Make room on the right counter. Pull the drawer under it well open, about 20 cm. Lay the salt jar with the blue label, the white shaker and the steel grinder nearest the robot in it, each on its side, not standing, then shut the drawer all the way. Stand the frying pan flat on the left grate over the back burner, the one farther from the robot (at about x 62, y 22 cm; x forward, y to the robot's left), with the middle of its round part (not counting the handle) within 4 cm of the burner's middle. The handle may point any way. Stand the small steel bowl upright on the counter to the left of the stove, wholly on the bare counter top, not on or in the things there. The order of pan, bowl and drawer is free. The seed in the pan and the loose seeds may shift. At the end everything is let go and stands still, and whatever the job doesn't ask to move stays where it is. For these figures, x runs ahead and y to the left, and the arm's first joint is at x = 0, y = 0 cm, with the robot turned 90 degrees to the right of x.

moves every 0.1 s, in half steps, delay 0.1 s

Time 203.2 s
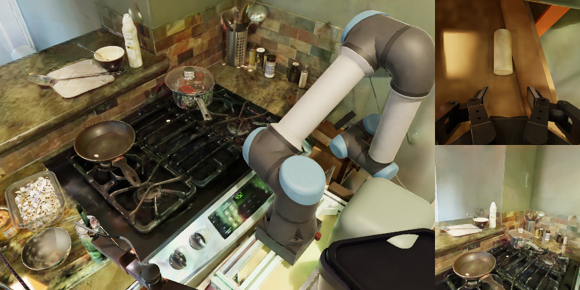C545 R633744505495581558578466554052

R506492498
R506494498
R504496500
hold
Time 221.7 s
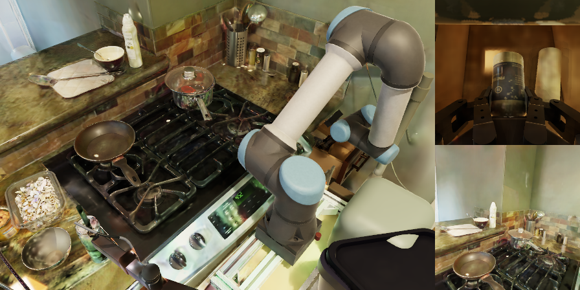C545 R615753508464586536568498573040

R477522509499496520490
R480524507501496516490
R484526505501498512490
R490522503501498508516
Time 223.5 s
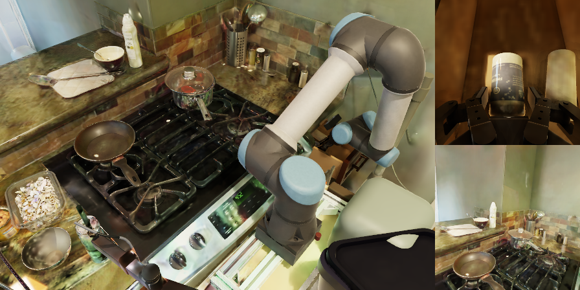C545 R612758510455582535567504574056

R518472493499504484500
R525468490499504480500
R523472491499504480500
R527470490498506476500
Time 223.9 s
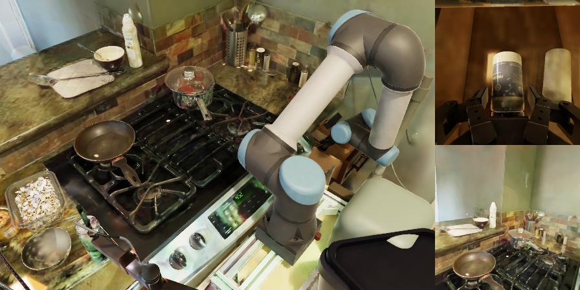C545 R613755509460585535568501573056

R531468488498506474500
R527470490499506478500
R529468488498506476500
R531466488498506474500
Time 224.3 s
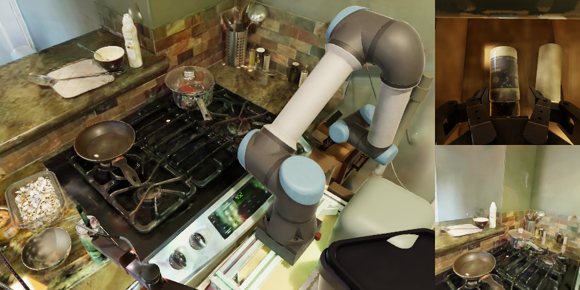C545 R617752507469588535569496572056

R527470490499506478500
R529468490500506476495
R529466488500506474495
R525468490501504478495
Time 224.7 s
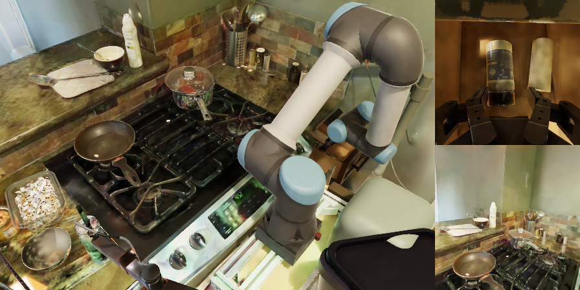C545 R620749506479591535571489570056

R527466490498504476489
R529464488498506476491
R525468490499504478494
R527466490498506476487
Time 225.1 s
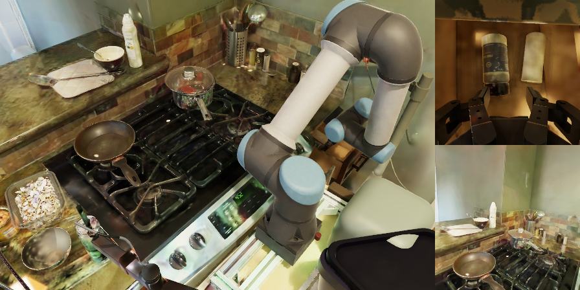C545 R623747504487593535571484569051

R529464488500506476490
R525466490501504478493
R520474493501504484494
R512480497499502490500
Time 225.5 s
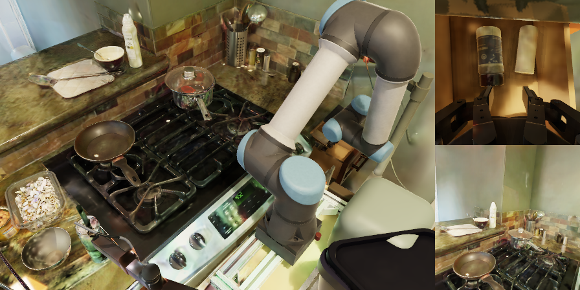C545 R626743503498594535570477567039

R508486499
R504490500
R502492502
R502492502
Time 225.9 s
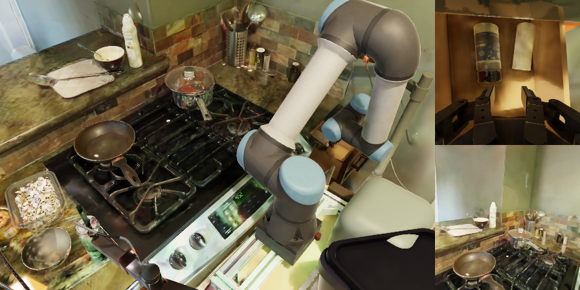C545 R627742502501594534570475567038

R502494502
R500496502
hold
hold
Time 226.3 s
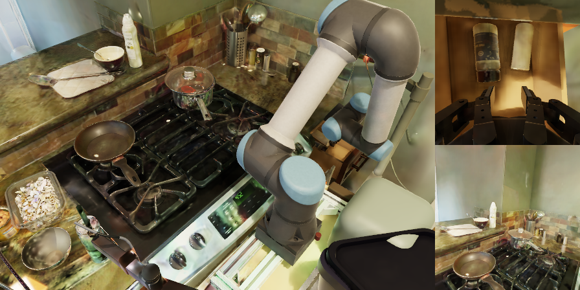C545 R627741502501594534570475567038

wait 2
R500498500500498498500
R498490500500490494500
R496476500497478486500
R494462500495462478500
R490446501490448471500
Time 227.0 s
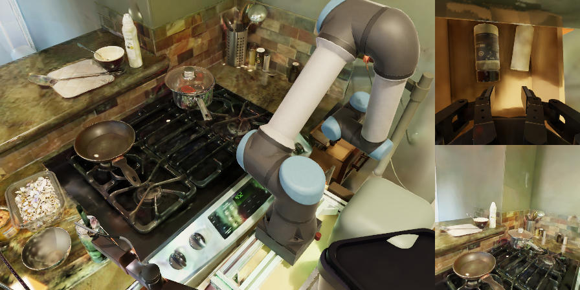C545 R627740503502594534567473570038

R486432501486436463500
R482420499483426459500
R480412499481418455500
R476406498479414453500
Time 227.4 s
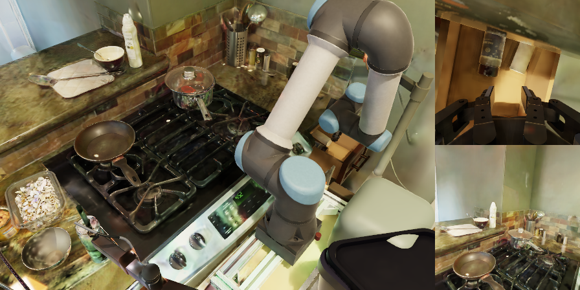C545 R626732503508595531543469585038

R476406496477414453500
R474408494477416455500
R475412492477422459500
R477422489478430463500
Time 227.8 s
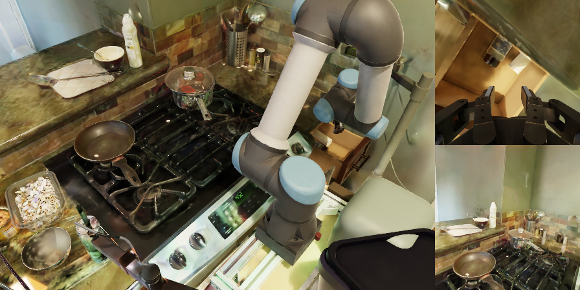C545 R623721503516595526505473596038

R479434491482442469500
R483452491485456477500
R490470495491472487500
R494484494494484492500
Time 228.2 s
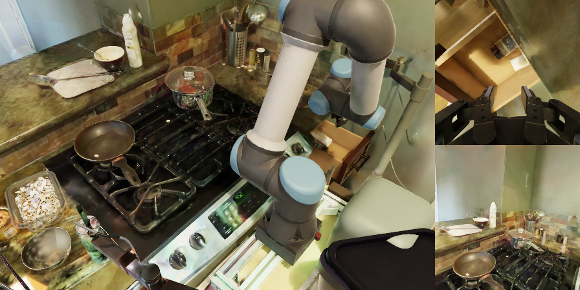C545 R621713502522595524479481596038

R496492496498492496500
R498498498
hold
hold
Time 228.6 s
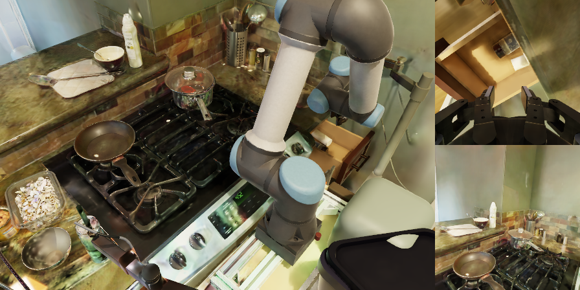C545 R620711501523594523472484595038

hold
R500500506500496500500
R498496528504486498500
R496490560512472495500
R490484599519454491500
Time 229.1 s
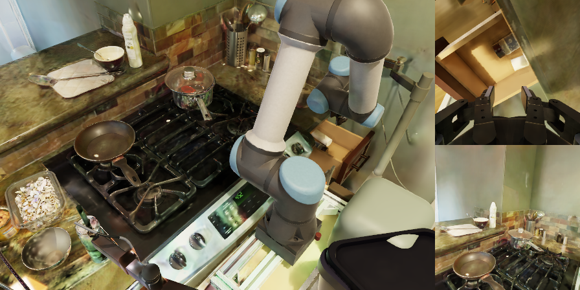C545 R620710502524594524469483594038

R484476635527434484500
R474466666533418478500
R464458687538406470500
R452448697544396463500
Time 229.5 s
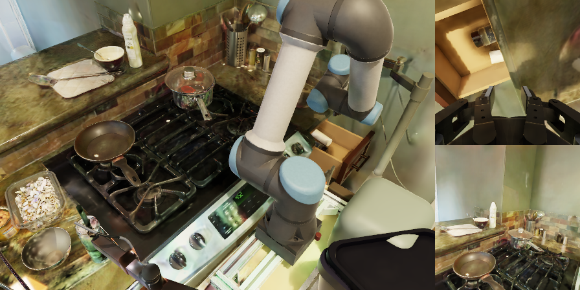C545 R618707516521590539446477581038

R440442700547392455500
R428438693549392451500
R421438677549396447500
R418442656547404447500
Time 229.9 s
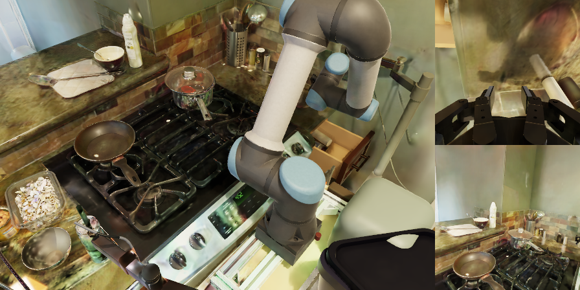C545 R612701540513577563414477545038

R420448631543416449500
R430458605537430456500
R447470574528450466500
R465482548519468479500
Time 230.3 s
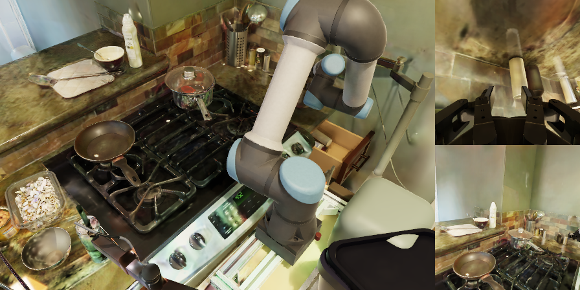C545 R602694557502562578401493508038

R480492527511482487500
R489498515506490496500
R495502508
R498504506
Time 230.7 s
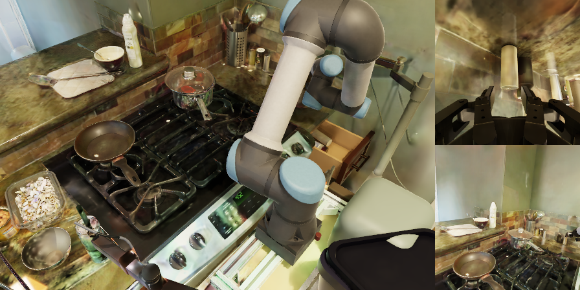C545 R599692561498557582400500497038

R498504504
R500504504
hold
hold
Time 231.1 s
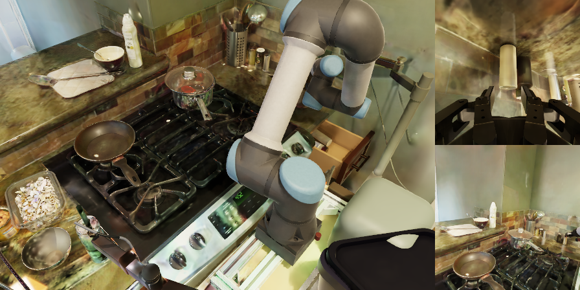C545 R599692561497557582400500496038

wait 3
R500512498
R500524498
R500524498
R498532498
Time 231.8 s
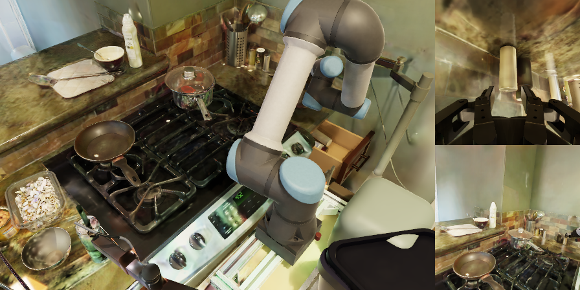C545 R599693562496557582400499496038

R498536500
R498530500
R498534506
R499534510
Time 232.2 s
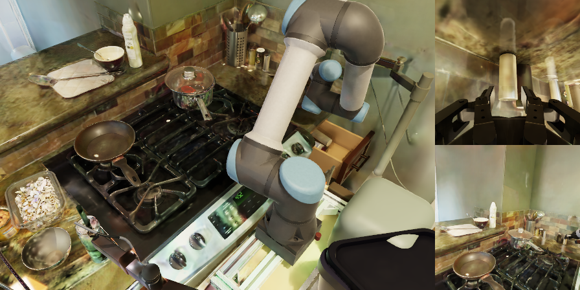C545 R599697561496557582400499496038

R499528510
R497528518
R498526524
R497522522
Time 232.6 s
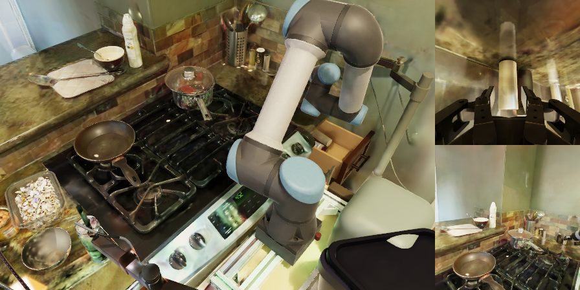C545 R599700562496557582400499496038

R498520524
R498520526
R498518524
R498518526
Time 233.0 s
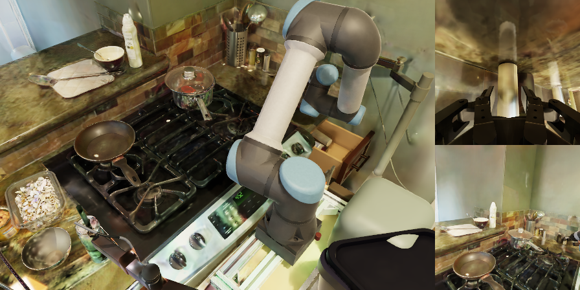C545 R598704566496557582400499496038

R498516524
R497512520
R499508514500500498477
R499506508500500498477
